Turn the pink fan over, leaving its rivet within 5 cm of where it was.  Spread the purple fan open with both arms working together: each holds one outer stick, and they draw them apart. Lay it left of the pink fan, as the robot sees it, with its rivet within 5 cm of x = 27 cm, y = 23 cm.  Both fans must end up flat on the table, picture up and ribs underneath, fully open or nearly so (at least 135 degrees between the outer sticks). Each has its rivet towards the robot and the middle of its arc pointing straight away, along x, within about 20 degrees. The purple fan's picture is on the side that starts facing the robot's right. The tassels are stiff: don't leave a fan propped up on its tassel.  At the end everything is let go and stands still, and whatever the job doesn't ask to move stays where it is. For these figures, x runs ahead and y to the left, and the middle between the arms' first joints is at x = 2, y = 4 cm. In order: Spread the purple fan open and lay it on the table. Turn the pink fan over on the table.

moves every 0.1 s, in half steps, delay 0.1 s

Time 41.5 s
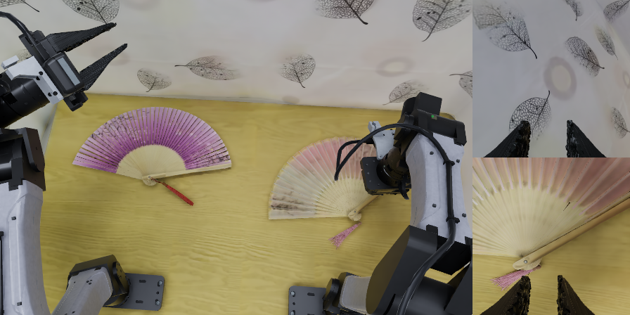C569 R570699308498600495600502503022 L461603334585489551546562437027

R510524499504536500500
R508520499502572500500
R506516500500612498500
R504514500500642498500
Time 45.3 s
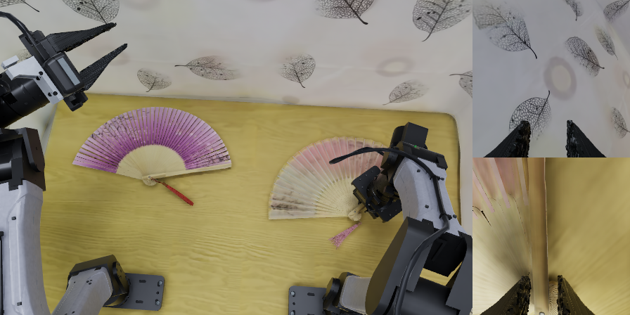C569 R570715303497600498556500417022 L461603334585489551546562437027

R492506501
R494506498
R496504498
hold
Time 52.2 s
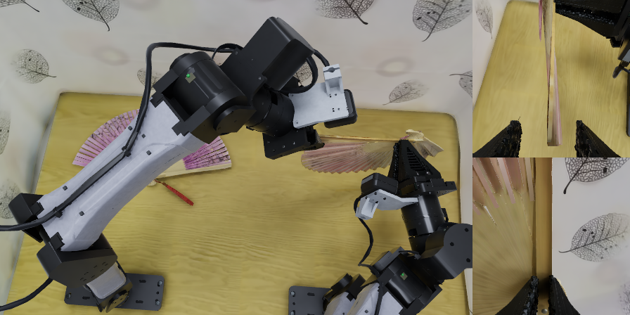C569 R566650316489497599526404500010 L529639314567574506507502400039

R500494500 L540506501503502492500
R502496500 L536504501504504494500
R502496500 L530500502504504494500
R500496500 L528496502504502494500
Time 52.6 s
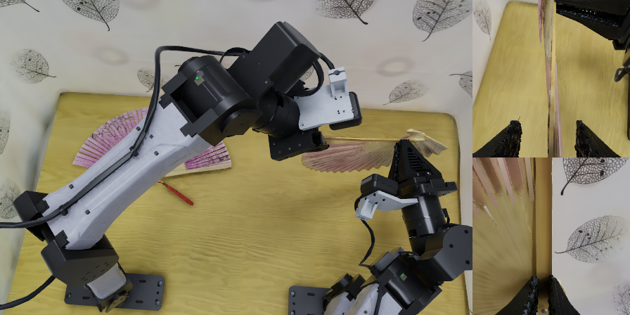C569 R566649315489496599524403499010 L531641314567574506507501400039

L524490500505502492500
L524488500505504492500
L524488498505504492500
L520490499504504494500
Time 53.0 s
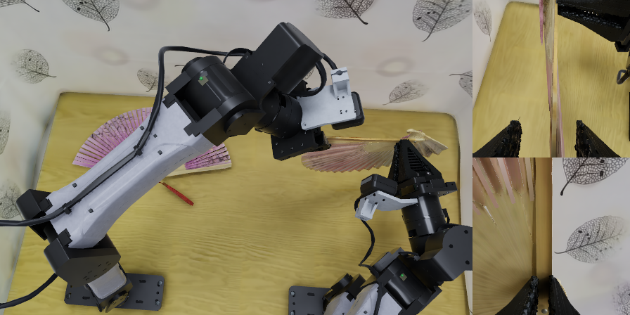C569 R566649315489496599524403499010 L533641314567574507507502400039

L514494499
L508496501
L504494500
L502492500
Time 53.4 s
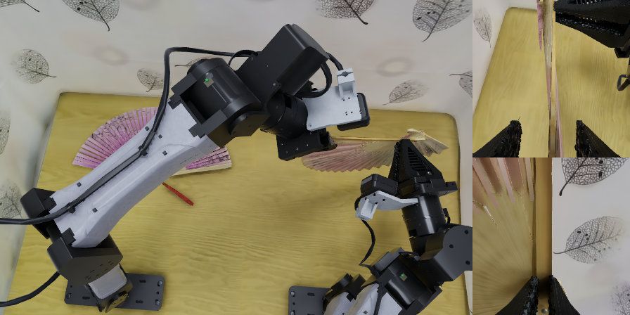C569 R566649315489496599524403499010 L535641314569572507506503400039

L500494498
L500494498
L500494498
L500494498
L500494498
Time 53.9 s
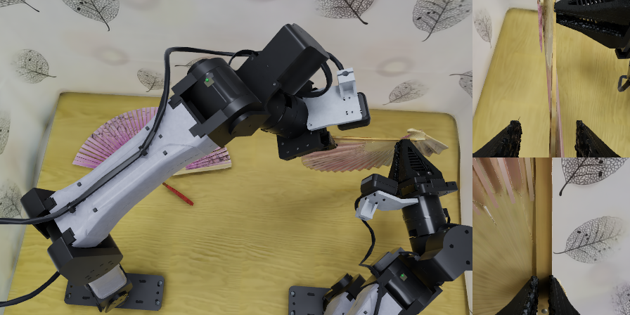C569 R566649315489496599524403499010 L535641314569572507506503400039

L500496498
hold
hold
hold
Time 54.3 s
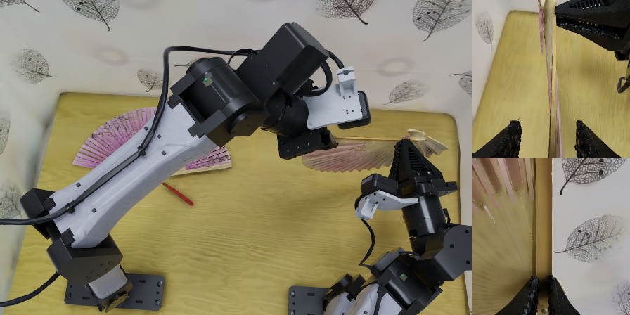C569 R566649315489496599524403499010 L535640314569572507506504400039

L498504498
L496508498
L498508498
L498510498
L496510498
L496510498
L496510498
L496508498
L496504498
L496496500
L496494500
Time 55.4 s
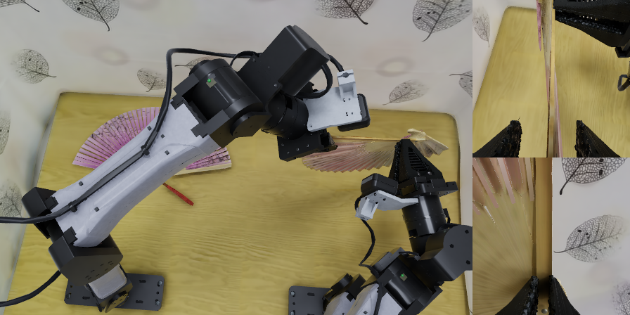C569 R566649315489496599524403499010 L535642314569573506506503400039

L496492500
L496492498
L496492498
L496492498
L496494500
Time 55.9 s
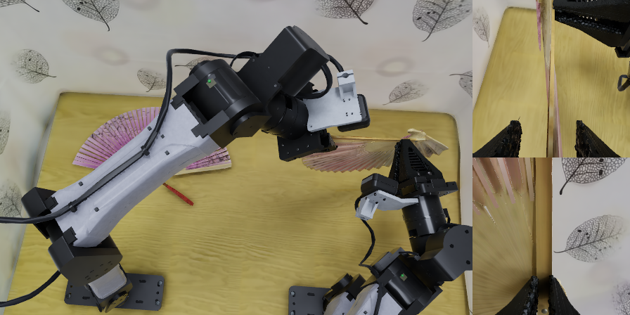C569 R566649315489496599524403499010 L535642314569572506506503400039

L498496500
hold
L502502500500500500461
L502502500500500500461
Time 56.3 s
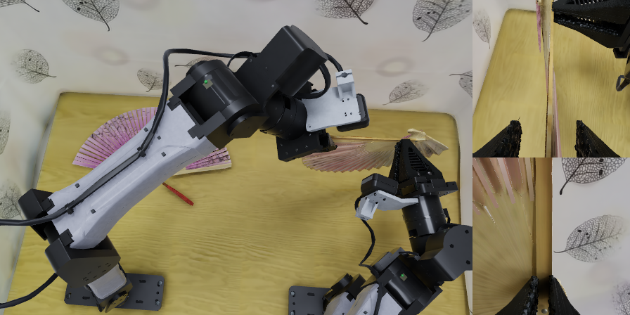C569 R566649315489496599524403499010 L535641313569572506506503400027

L500502500500500500484
hold
hold
hold
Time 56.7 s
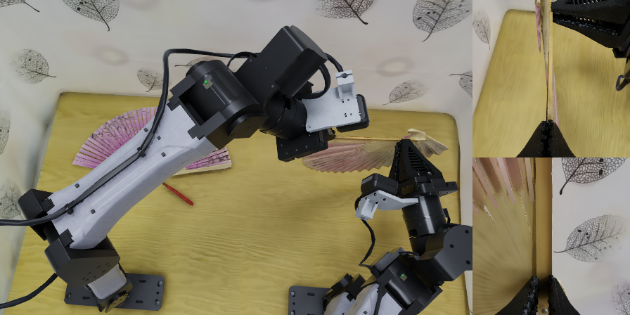C569 R566649315489496599524403499010 L535641313569572506505503400003

hold
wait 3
R500500500500500500520
R500500500500500500520
R500500500500500500512
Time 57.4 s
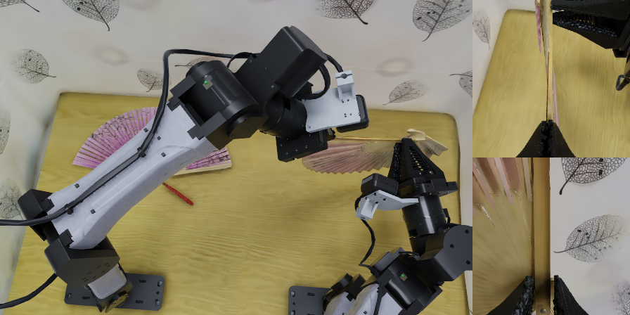C569 R566649315489496599524403499023 L535641313569572506505503400003

hold
hold
hold
R501502492
R503502484
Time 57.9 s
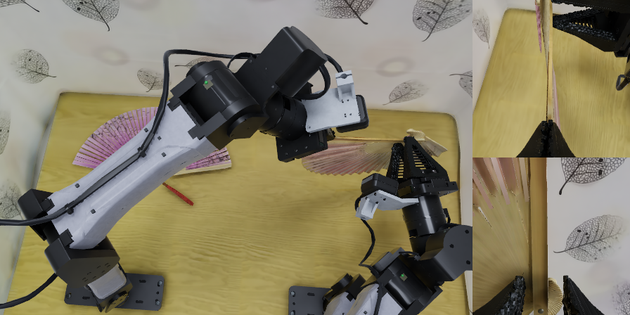C569 R566648315489496599524403499029 L535642313569572506506503400003

R502504474
R498508468
R492484474496492504500 L498502502512510501497
R489460485494490506500 L496506504524522502497
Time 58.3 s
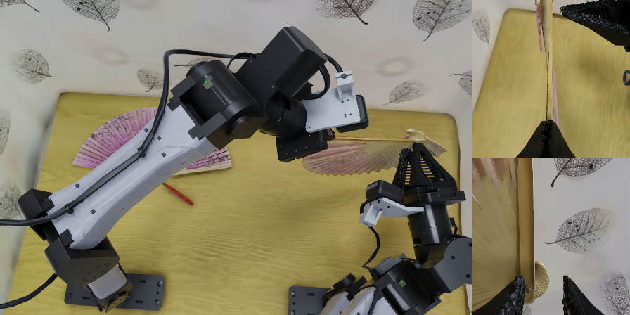C569 R568646311494494600521402496029 L535642313569572506505503400003

R486434495494488506500 L496510504536532503497
R490426503495490508500 L494510504542538503497
R498466506493494513500 L494502504534530502497
R505474510491496517500 L494498506538532501497
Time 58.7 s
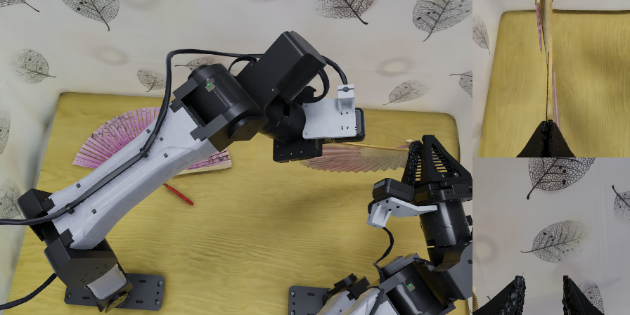C569 R566632310490493599517402494029 L534644313568573505492514401003

R505466512491496517500 L494500506540534501497
R505470510491498515500 L492502507534526502497
R505462512493498513500 L491504509536528501497
R507462514491500513500 L491504511540532503497
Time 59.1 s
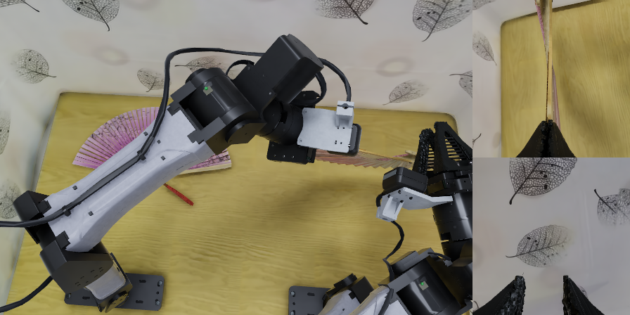C569 R565623310489493599519402495029 L534645313569572506479528406003

R511474513493500513500 L493502511532526502497
R513496511493500511500 L493504513536528503497
R513522509493500511500 L489506513538532503497
R513524509493500511500 L487510513544536505497
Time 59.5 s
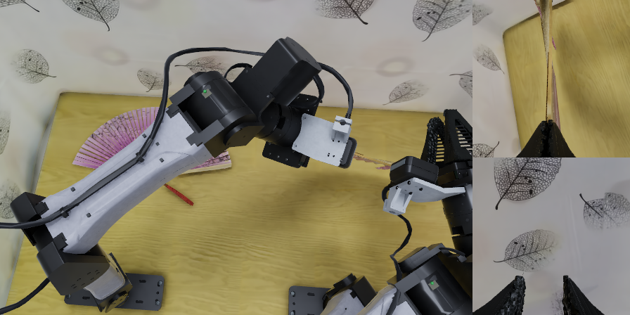C569 R565616310489493599520402496029 L534646313569572506466540415003

R513522509493500509500 L485510513546538505497
R511522509493500509500 L483512513548540503497
R511518507494500506500 L479518516550540500497
R504510504 L475524516552540496497
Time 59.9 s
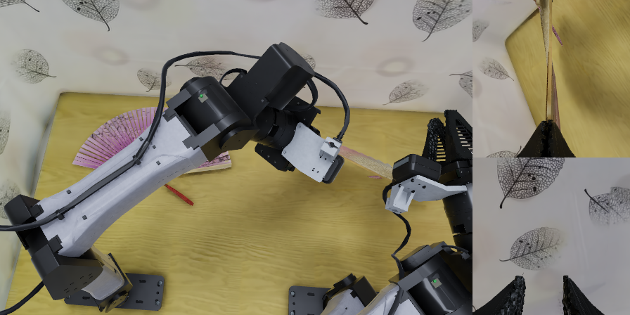C569 R566618311489495599524403498029 L532648313569572507451554431003

R500506502 L475524516552540492497
L477522514553540490497
L479520512553540486497
L479520510553540484497
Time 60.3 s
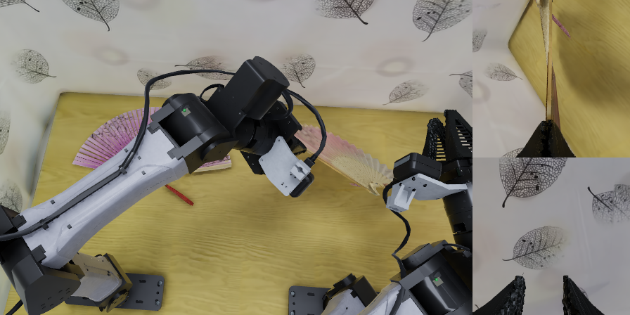C569 R566618312489496599524403499029 L526655314570570511441566454003

L477522510553540482497
L475524510553538480497
L472530506551536478497
L468536504540526473497
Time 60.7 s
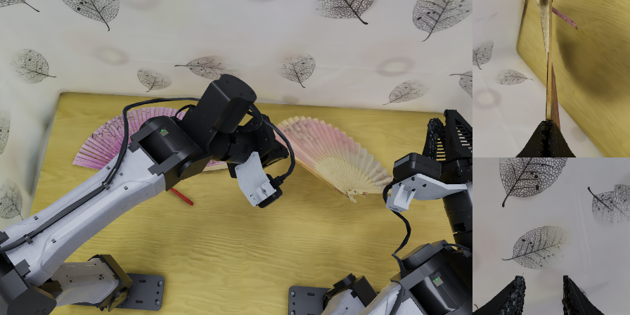C569 R567618312489496599524403499029 L519662315576564514440577478003

L464540503530518468497
L472530504522512468497
L474528502522512466497
L476528502521512462497
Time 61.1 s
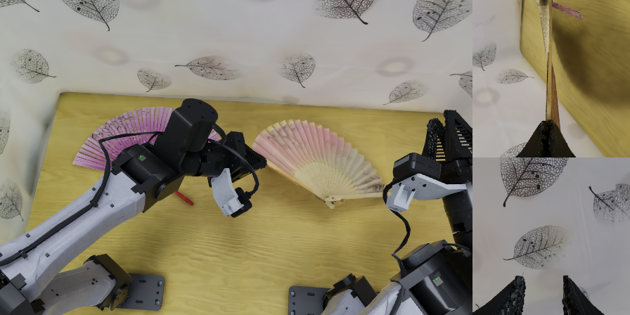C569 R567619312489496599524403499029 L511673315583554516447584489003

L482520499520512469497
L486520499522512470497
L492516501526514468497
L488530501524510468497
